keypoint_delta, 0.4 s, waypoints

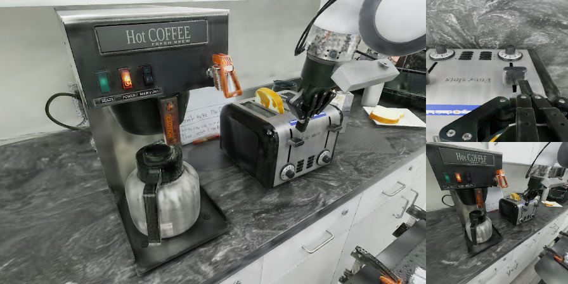R 199 257 522, -10 98 17, -88 0 -48, 0. Camera 456, -1 49 87, 100 2 0

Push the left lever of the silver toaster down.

R498558503502501499502501499
